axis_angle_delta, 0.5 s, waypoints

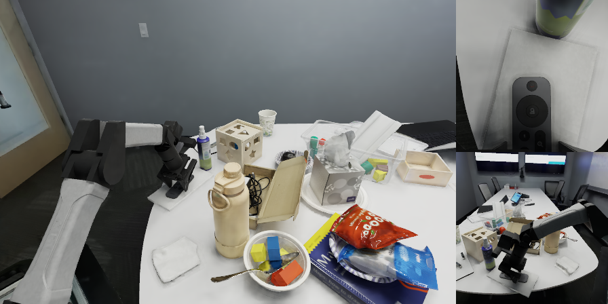R 452 284 17, 34 14 -93, 39 -92 0, 64. Camera 123 -333 569, 59 62 -52, 70 -71 -4

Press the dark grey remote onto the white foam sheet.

position: 2.4 0.2 6.1; rotation: 0.50 -0.87 0.03 15.8; gripper: 6.4
